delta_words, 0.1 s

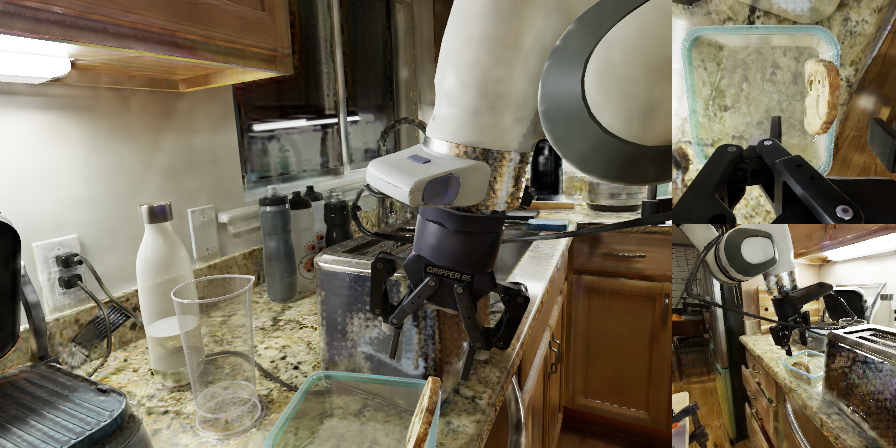R 77 219 394, -19 97 14, 93 22 -30, 66. Camera 348, -1 19 98, 100 7 0

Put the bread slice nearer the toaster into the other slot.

R down 2 away 4 ccw 1 tipright 1 open 1
